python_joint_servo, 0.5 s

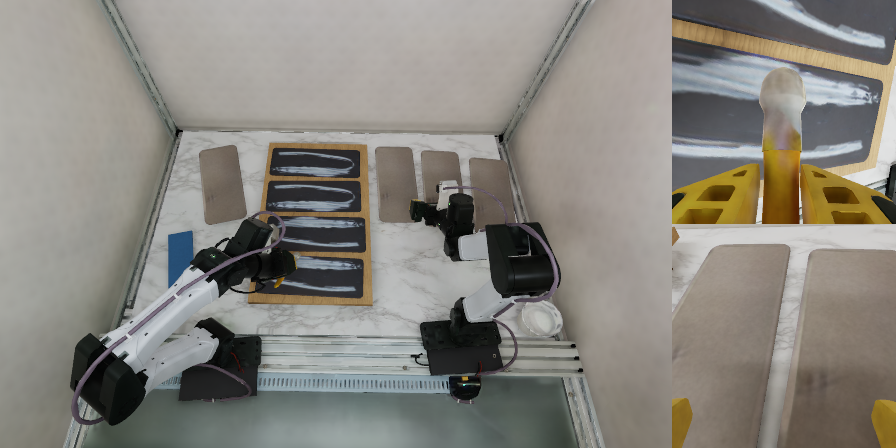R joints 0 89 21 39 -5 2, 375 -301 63, 87 6 -48, 3 -100 -7, 93. L joints -37 55 39 -41 11 -46, 173 125 127, 29 -49 -82, 0 -86 51, 20. Camera -195 44 979, 49 -5 -87, -8 -100 1
right.servo_j([0.006, 1.551, 0.358, 0.683, -0.079, 0.033])
right.gripper.move(0.093)
left.servo_j([-0.637, 0.952, 0.676, -0.724, 0.199, -0.805])
left.gripper.move(0.020)

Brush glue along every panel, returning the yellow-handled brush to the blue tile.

left.servo_j([-1.060, 1.214, 0.757, -0.368, 0.171, -1.275])
left.gripper.move(0.000)
